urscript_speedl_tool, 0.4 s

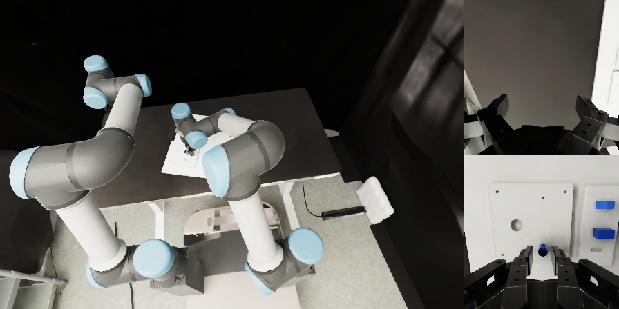R -221 1027 675, 0 100 -1, 14 1 99, 25. L -507 859 755, 0 100 0, 99 0 -14, 84. Camera 1076, -2 85 53, 100 2 0

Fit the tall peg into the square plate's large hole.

speedl(in_tool([-0.170, 0.027, -0.085, 0.00, 0.01, 0.65]), a=5) # right
rq_move(181) # right
speedl(in_tool([0.000, 0.000, 0.000, 0.00, 0.00, 0.00]), a=5) # left
rq_move(2) # left
